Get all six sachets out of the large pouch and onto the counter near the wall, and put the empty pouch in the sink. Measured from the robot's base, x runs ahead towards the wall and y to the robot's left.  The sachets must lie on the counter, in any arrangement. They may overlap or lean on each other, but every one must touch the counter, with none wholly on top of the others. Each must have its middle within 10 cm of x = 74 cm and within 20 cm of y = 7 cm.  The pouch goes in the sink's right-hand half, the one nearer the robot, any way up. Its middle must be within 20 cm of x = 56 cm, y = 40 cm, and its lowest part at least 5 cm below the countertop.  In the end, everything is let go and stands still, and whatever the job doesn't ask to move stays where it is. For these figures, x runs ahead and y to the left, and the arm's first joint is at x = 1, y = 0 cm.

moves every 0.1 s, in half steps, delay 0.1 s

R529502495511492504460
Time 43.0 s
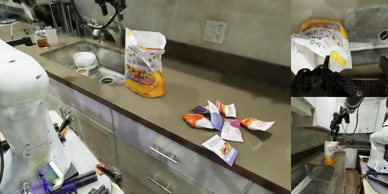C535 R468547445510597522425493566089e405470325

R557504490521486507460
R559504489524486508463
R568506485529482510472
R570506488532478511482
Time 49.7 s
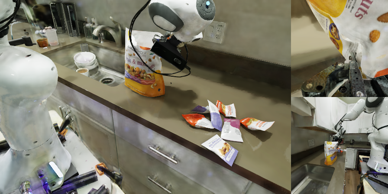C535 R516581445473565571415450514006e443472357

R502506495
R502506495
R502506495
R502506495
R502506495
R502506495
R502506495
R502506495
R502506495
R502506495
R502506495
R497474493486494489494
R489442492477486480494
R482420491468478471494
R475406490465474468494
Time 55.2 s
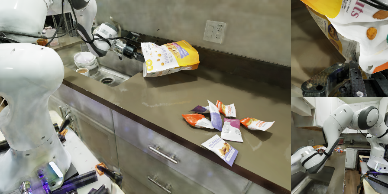C535 R512613484587530462473464411005e428522415

R531440541475484467495
R530440539475484467495
R526436530482488471495
R525434528483490470495
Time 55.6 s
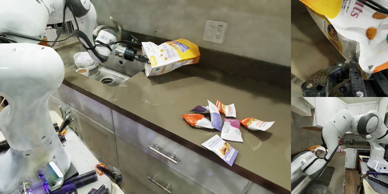C535 R514614488592520467479455413005e426529417

R522432527483490470495
R521432530483488470495
R521432530483488468495
R519434531483488470495
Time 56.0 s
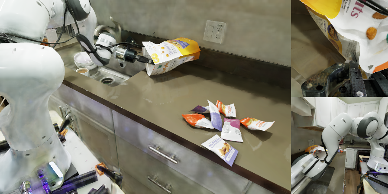C535 R516614491595514471482449416005e426532418

R517432525489492472495
R515432522494494474495
R515430517498498477495
R514428515499498479495
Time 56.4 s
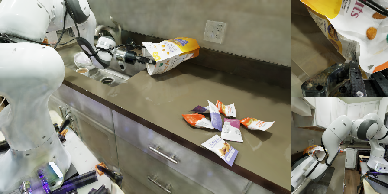C535 R516615492596510474484445418005e425535419

R513428514499498479495
R513428514500498478495
R509440509500500482495
R504460505501500488495
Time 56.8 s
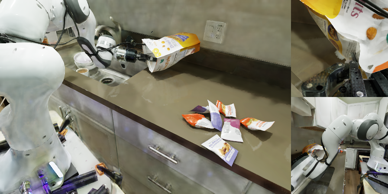C535 R518610494597504475482445418005e425535419

R501482502499500494495
R499496498
R501502497
R501504497
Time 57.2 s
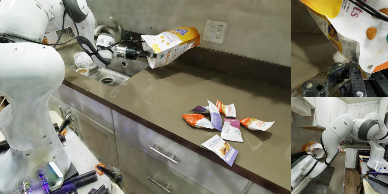C535 R518606495597500475479446418005e424535419

R501504497
R501504497
R512498506515500499495
R521490516531498496495
R530486525544496494495
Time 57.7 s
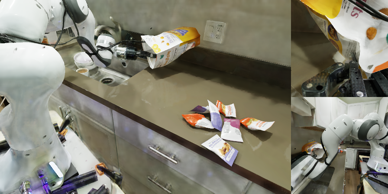C535 R518606494597500475479448418005e424535419

R535484532550494494495
R540488536555494494495
R542490537556492495495
R541492538557492495495
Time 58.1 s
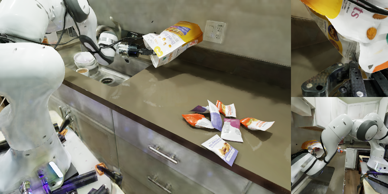C535 R522602498597500476478468408005e425535419

R541492538557492495495
R540494536555492494495
R539496535553492494495
R540498527549492496495
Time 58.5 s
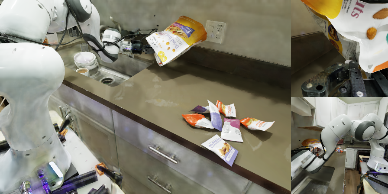C535 R527599501598501479479493402005e428535418

R540502518547492495495
R539504508543494497495
R539504497539494499495
R538506491535494499495
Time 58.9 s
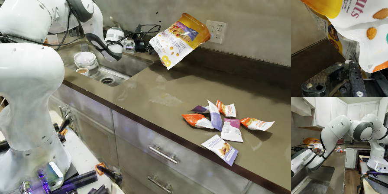C535 R532597502598501481481514403005e429535418

R539506484533494500495
R536506478527496500495
R534504475525496501495
R533502473521498501495
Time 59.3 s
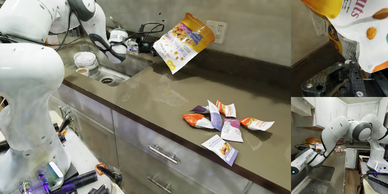C535 R537597500598499482484528405005e431535418

R533500473517498503495
R534500470515498504495
R534500470515496504495
R534500470514496502495
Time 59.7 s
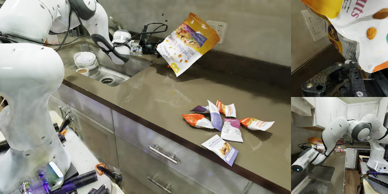C535 R542596497598496482484534407005e432534418

R532502469512496503495
R529502468512496503495
R528504466511496504495
R526504467511496504495
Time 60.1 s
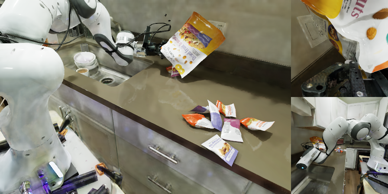C535 R547595493598493482487538409005e433533418

R526506465511496504495
R526508465510496506495
R526508465510496506495
R526510465510496506495
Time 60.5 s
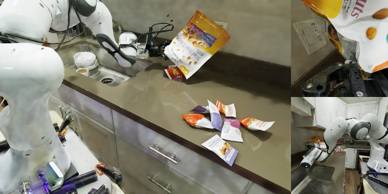C535 R551594489598489483489540409005e433532417

R526510465509496505495
R525512464509496505495
R525514464509496505495
R525516464510496506495
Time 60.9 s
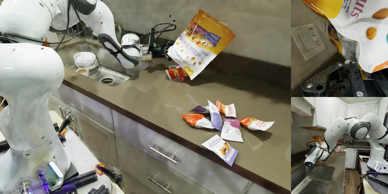C535 R555592485598485484491542410005e434531417

R525516464510496506495
R525516464510496506495
R525516464510496506495
R525516464509496505495
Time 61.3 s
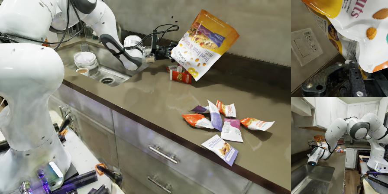C535 R558592482597482484494544410005e434531417

R525518464509498505495
R525518464509498505495
R525520464509498505495
R525520464508498503495
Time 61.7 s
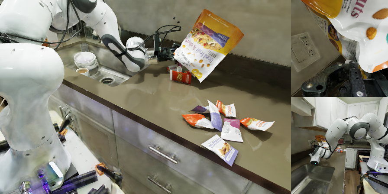C535 R561591478596479485496545411005e435531417

R526522463508498503495
R525518464507498501495
R524516466509498500495
R522506467508498498495
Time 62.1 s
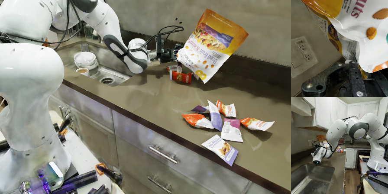C535 R564590474596476485498546411005e435531417

R517500467509498496495
R513490467507500492495
R509484467508500489495
R507482468508500489495
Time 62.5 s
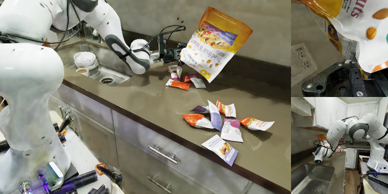C535 R567587471594471485500547412005e436531417

R505480469508498489495
R501492475507498492495
R499504480505498497495
R499514485
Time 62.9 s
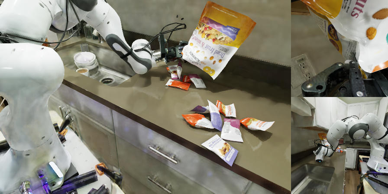C535 R568581468592464484504549413005e435530417

R498520487504500505495
R500520487504500505495
R500520487504500505495
R500518487504500505495
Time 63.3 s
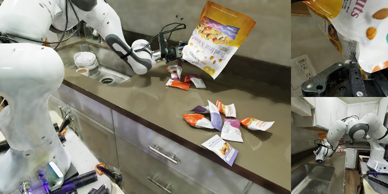C535 R568581468592464485505549413005e435531417

R500516491
R500512496
R499508498
R500506500
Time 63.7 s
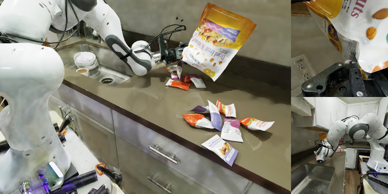C535 R568583467592464485505550413005e435531417

R502504499
hold
hold
hold
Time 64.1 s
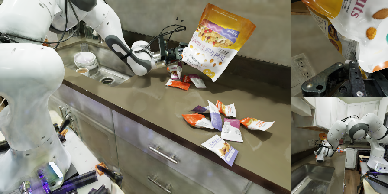C535 R568583467592465485505550414005e435531417

R485490492508504507495
R469480486515506513495
R456468481520508519495
R446462480524510522495
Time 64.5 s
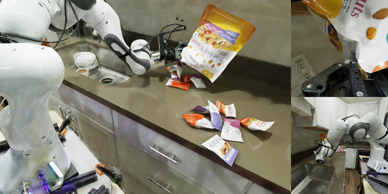C535 R566583466593468482502553416005e434528416

R432456470528510526495
R422456462529510528495
R426462462526508527495
R419466461526508527495
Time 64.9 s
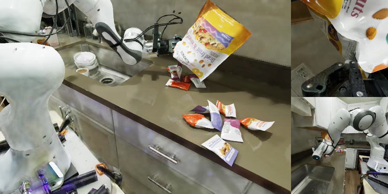C535 R557577465595480474492564424005e430516412

R415470461529508528495
R418474464527506525495
R412476469527506525495
R408480471527508525495
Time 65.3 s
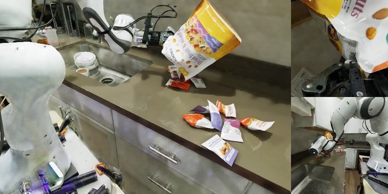C535 R546572462595496469481573434005e426502405

R407482474527508523495
R404480475527508523495
R402480476526510521495
R401478474526510521495
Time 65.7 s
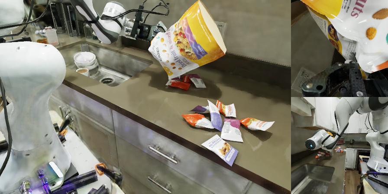C535 R532570461594513467470579446005e423492397

R400480477526512521495
R399482480527512520495
R406484481525512519495
R407488487526512521495
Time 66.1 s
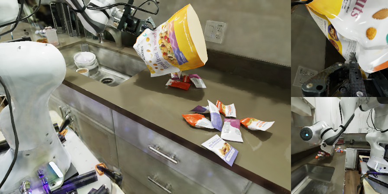C535 R517569461590530467458581460005e422484389

R408494493528512522495
R421496494525512519495
R420500501525512519495
R420506505526512521495
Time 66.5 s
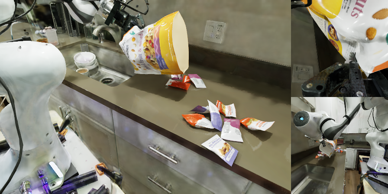C535 R504568463584545469447580474005e421480382

R430508507522512518495
R427508515526510521495
R426510522530512521495
R442508522525510519495
